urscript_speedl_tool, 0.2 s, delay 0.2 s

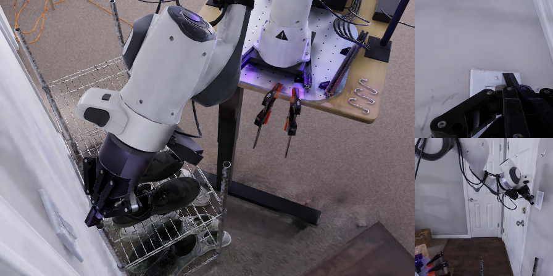R -180 553 241, -48 77 -42, 66 0 -75, 0. Camera 863, 0 81 58, 100 0 0

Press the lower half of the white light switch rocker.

speedl(in_tool([-0.019, -0.004, 0.015, 0.00, 0.00, 0.00]), a=5)
rq_move(255)
